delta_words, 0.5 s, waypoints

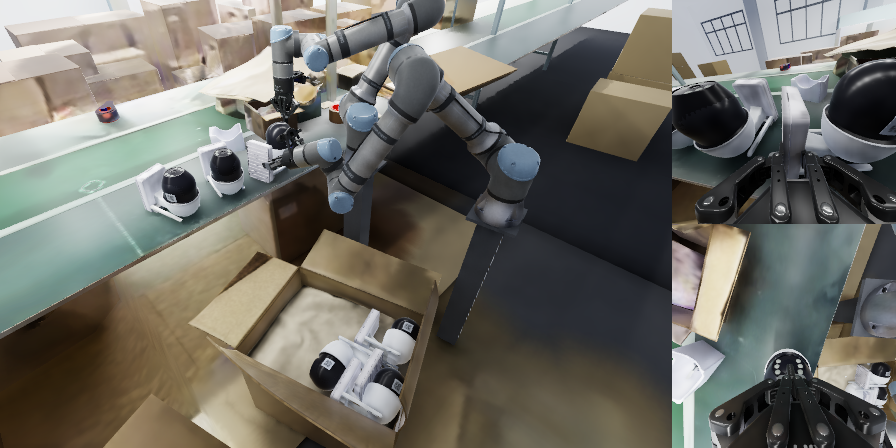R -199 590 1281, -4 100 -8, 86 0 -52, 0. L -257 682 1113, -79 44 43, 53 13 84, 25. Camera 756, 0 66 75, 100 0 0

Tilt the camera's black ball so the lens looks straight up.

R left 13 up 15 near 20 tipaway 3 tipright 2 open 1 L close 25
